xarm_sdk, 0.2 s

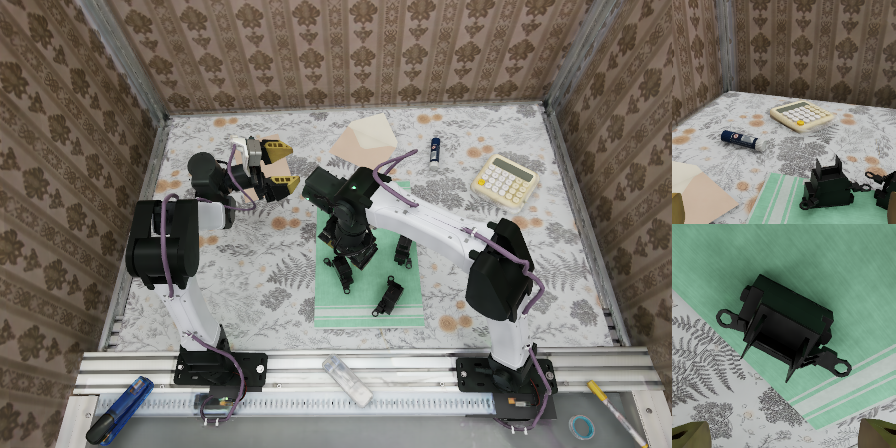R 221 32 139, 1 13 -99, -60 -79 -11, 55. L 400 154 205, 26 -97 5, -97 -25 3, 77. Camera -146 -2 943, 47 6 -88, 3 -100 -5
right.set_servo_cartesian([220.6, 31.7, 138.9, -173.7, 4.1, -36.5])
right.set_gripper_position(497)
left.set_servo_cartesian([400.2, 153.6, 205.3, 30.0, -86.6, 74.7])
left.set_gripper_position(691)

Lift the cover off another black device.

right.set_servo_cartesian([225.3, 36.3, 135.6, -176.6, 3.4, -48.4])
right.set_gripper_position(504)
left.set_servo_cartesian([400.0, 153.6, 205.3, 30.1, -86.6, 74.7])
left.set_gripper_position(696)
